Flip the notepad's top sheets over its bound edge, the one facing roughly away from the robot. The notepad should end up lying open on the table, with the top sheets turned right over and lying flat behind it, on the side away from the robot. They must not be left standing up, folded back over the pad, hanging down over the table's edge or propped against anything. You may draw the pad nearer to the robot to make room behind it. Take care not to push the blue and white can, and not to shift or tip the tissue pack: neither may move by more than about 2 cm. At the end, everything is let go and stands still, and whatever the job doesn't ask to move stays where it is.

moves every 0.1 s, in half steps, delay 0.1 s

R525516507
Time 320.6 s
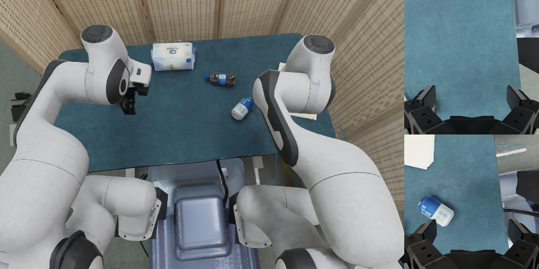C570 R571684346500600502493502400085e563601227 L447683349501600501493501400085e438602229

R548532515502502501500
R556538518
R551534518
R551530518501502498500
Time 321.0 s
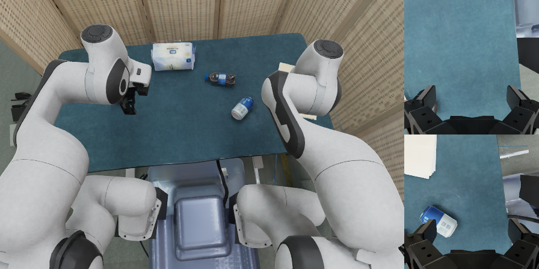C570 R580690348500600503492503400085e563599231 L447683349501600501493501400085e438602229

R554532517
R554534517
R551534518503500499500
R552530516
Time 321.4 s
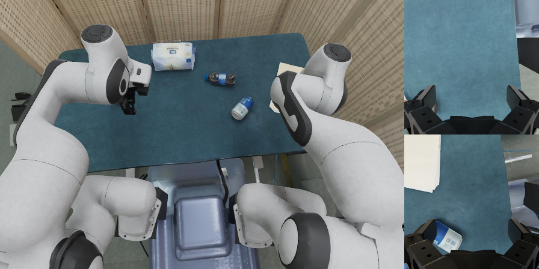C570 R590697351500600503491503400085e565596238 L447683349501600501493501400085e438602229

R553534514503502499500
R554534517
R552532516
R553534519
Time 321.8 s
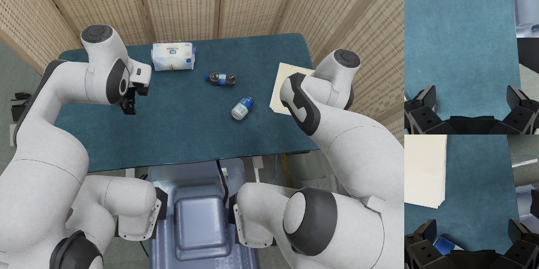C570 R601704354501600505490505401085e567594247 L447683349501600501493501400085e438602229

R553532519503502499500
R552532516
R550534515
R553534519502502501500
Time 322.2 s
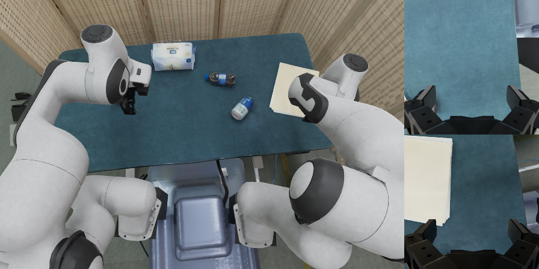C570 R612710357501600506489506401085e570593257 L447683349501600501493501400085e438602229

R551532518
R552532516
R550532520500502500500
R551532518
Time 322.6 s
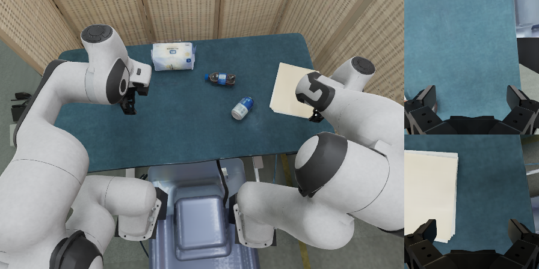C570 R623717361501600507487507401085e573594268 L447683349501600501493501400085e438602229

R552536516503500499500
R549530517
R548530515502502501500
R530520511
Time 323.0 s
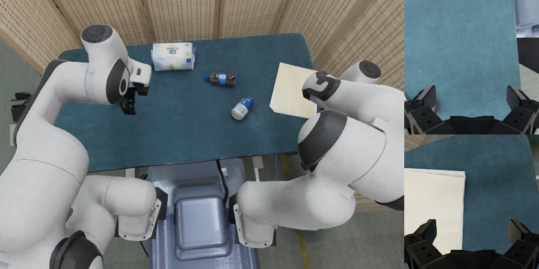C570 R633724364502600508486508401085e577596278 L447683349501600501493501400085e438602229

R521514511
R521512507
R525516507
R521516507
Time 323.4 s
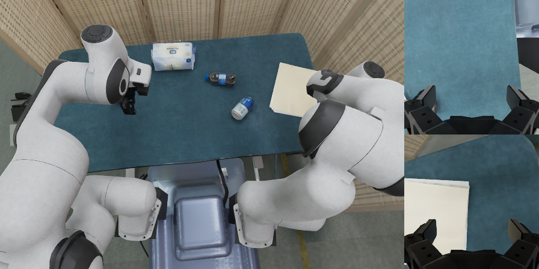C570 R638727365502600508486508401085e578598284 L447683349501600501493501400085e438602229

R515510506
R515508505503502499500
R515510505
R512510503
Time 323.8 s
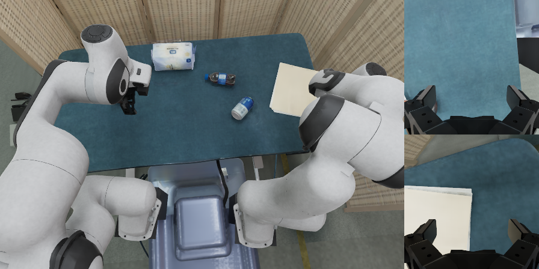C570 R642729366502600508485509402085e580599288 L447683349501600501493501400085e438602229

R511510505
R511506505
R505504502
hold
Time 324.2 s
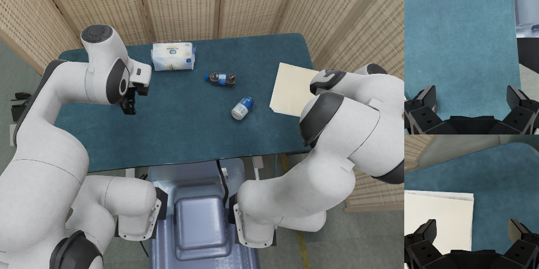C570 R644730367502600509485509402085e581600289 L447683349501600501493501400085e438602229

hold
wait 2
R498528499517498496480
R496556498532498492480
R496550489522500494484
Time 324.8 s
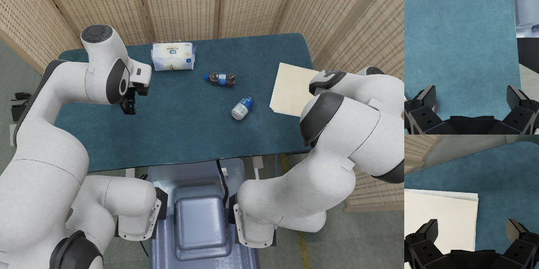C570 R644733368504599516486517402077e581600290 L447683349501600501493501400085e438602229

R496540498519498495474
R499520517523498497480
R500530496517500496484
R498536490512500497494
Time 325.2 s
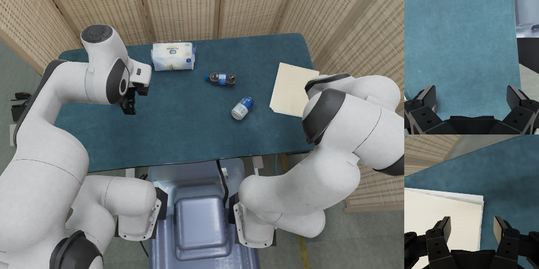C570 R643741367507595531487532406049e584602293 L447683349501600501493501400085e438602229

R498510510511498496500
R501516503512498497480
R501524498512500497480
R499522502514500497484
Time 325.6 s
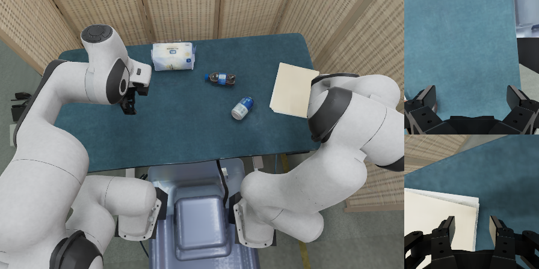C570 R643746366509592538488539409038e588604295 L447683349501600501493501400085e438602229

R501516503511500496493
R501512503508498497500
R498514504507498499500
R499514502509500500500
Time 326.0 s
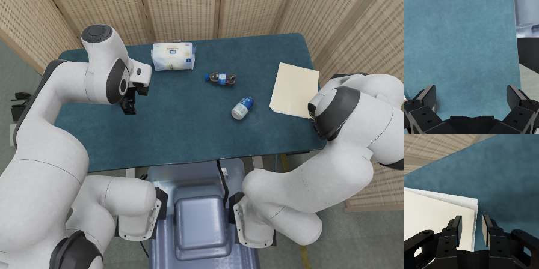C570 R642749366510589545490546412026e593607297 L447683349501600501493501400085e438602229

R503514499510500498500
R502508501
hold
hold
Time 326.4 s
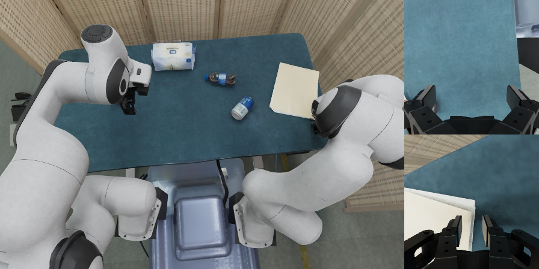C570 R643751366511586549490550414026e594608298 L447683349501600501493501400085e438602229

hold
hold
hold
hold
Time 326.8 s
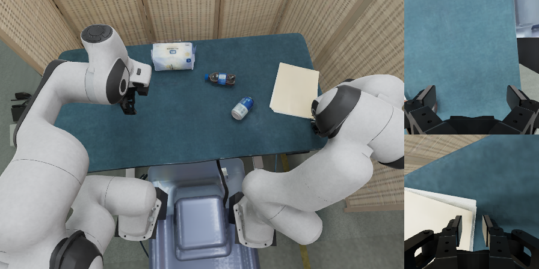C570 R642751366511586549490550414026e594608298 L447683349501600501493501400085e438602229

hold
hold
R504504506
R506506511
R507510514
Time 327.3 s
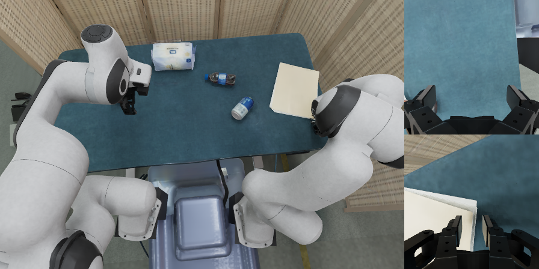C570 R643751367511586549490550414026e594608298 L447683349501600501493501400085e438602229

R504512511
R504508511
R503502512
R504496511
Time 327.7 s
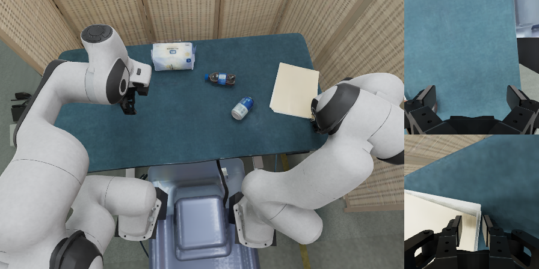C570 R644753370511586549490550414026e596610301 L447683349501600501493501400085e438602229

R500496509
R499490506
R499484506
R500468509
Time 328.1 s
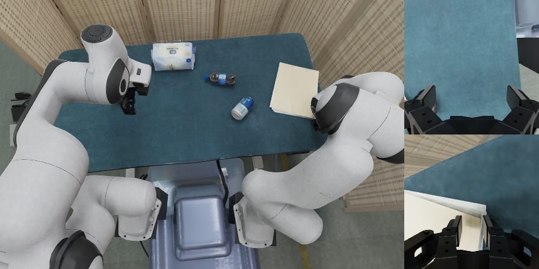C570 R644752371511586549490550414026e595610301 L447683349501600501493501400085e438602229

R500456509
R502450516
R503452523
R506462535
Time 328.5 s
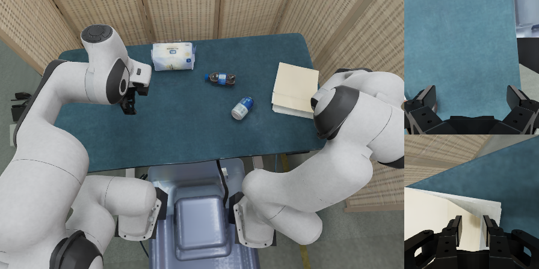C570 R645743375511586549490551414026e592607297 L447683349501600501493501400085e438602229

R508468541
R507484534497500501494
R505496519498500499494
R503504512
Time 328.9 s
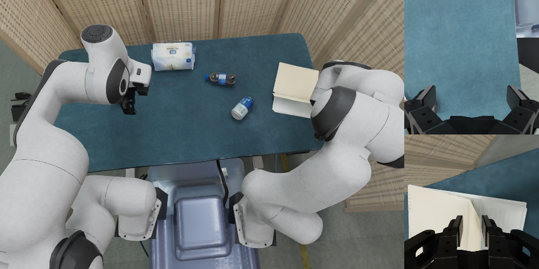C570 R646738382511587549490550414022e591606297 L447683349501600501493501400085e438602229

R505500513
R504496511
R501500503500500500492
R501504498500500500492
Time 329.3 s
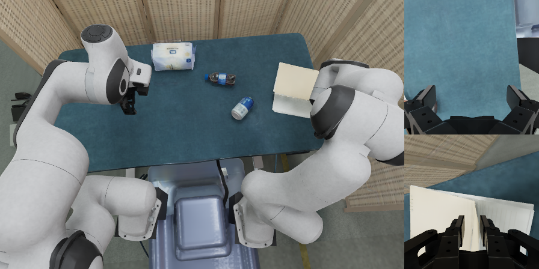C570 R647738384511587549490550414019e591607298 L447683349501600501493501400085e438602229

R501500494500500500482
R500496491500500500488
R500494491500500500491
R498494495
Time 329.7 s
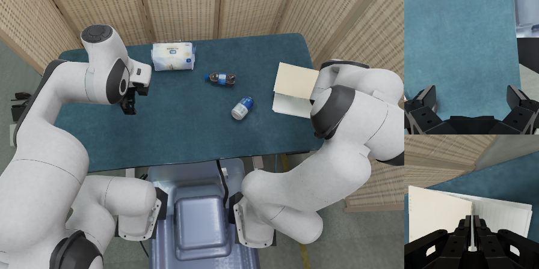C570 R647738384511587549490550414004e591607298 L447683349501600501493501400085e438602229

R499496497
hold
hold
hold
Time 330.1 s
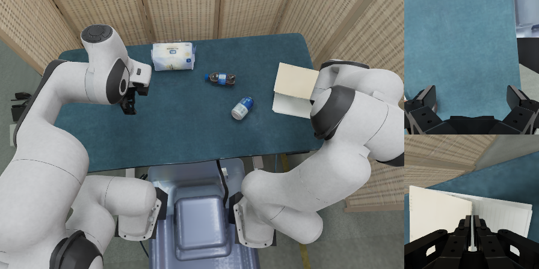C570 R647738383511587549490550414004e590606297 L447683349501600501493501400085e438602229

R487486479492500503496
R483484475489500504496
R471472461482500505496
R481482474488500503496
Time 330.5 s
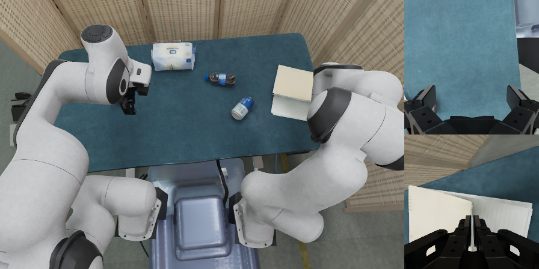C570 R645735380510589544489545411004e587604294 L447683349501600501493501400085e438602229

R476482461485500504496
R470482450483502504496
R463476440481502505496
R460476441481500503496
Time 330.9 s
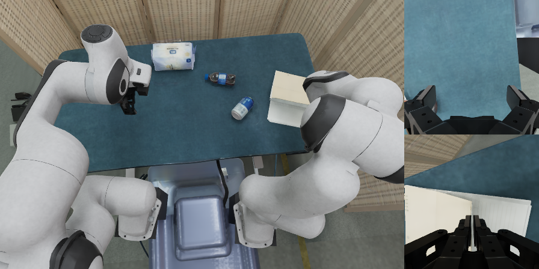C570 R639731371507594533488534407004e580599287 L447683349501600501493501400085e438602229

R465480441483500504496
R467484442483502504496
R464482443486500503496
R464482443484500502496
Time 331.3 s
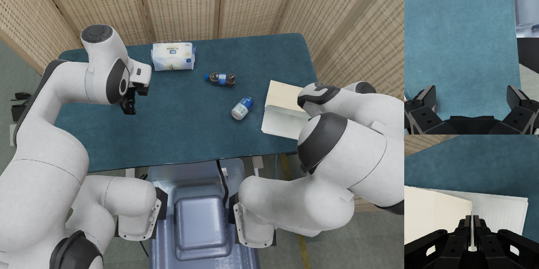C570 R631727359505598521486522403004e575595274 L447683349501600501493501400085e438602229

R465484441486502503496
R467484442486502503496
R464484443486500503496
R473488458488500501496
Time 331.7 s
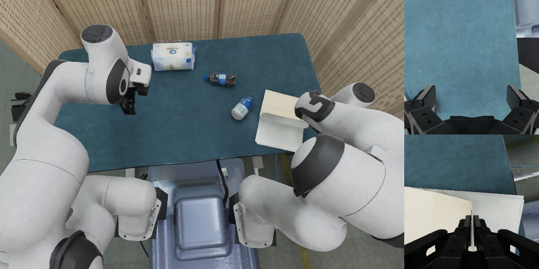C570 R624724347502599511485511402004e570593263 L447683349501600501493501400085e438602229

R478490466490500502496
R480494465490500502496
R489466484
R500438511
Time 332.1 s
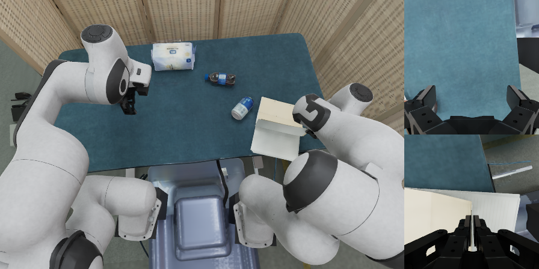C570 R619722339501600503485503401004e566593256 L447683349501600501493501400085e438602229

R509422534
R510424542
R514426554
R515426561
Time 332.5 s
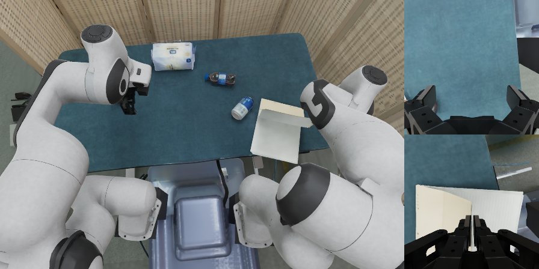C570 R621707346501600504485504401004e563594252 L447683349501600501493501400085e438602229

R517436571
R518442578497500503496
R517456575
R515464570
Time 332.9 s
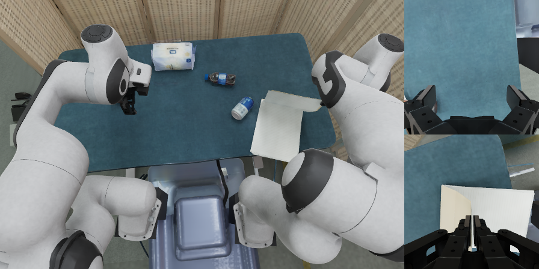C570 R625693360501600502484503401004e566593260 L447683349501600501493501400085e438602229

R512474558497500501496
R512478558
R514480567
R515484566497498501496
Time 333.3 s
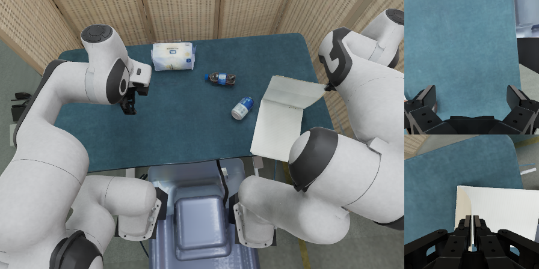C570 R628688373501600501484501401004e571594270 L447683349501600501493501400085e438602229

R515490566
R516494568
R515496566497500501496
R515504566
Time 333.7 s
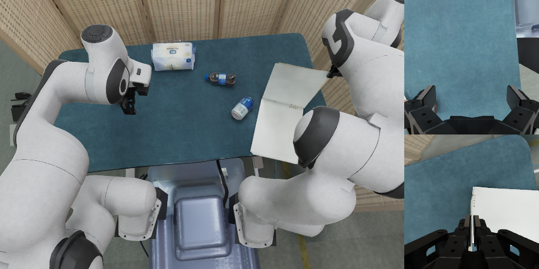C570 R631687386500600499485499401004e576597282 L447683349501600501493501400085e438602229

R516506568
R515510566499500502496
R514518563
R513522565499500502496
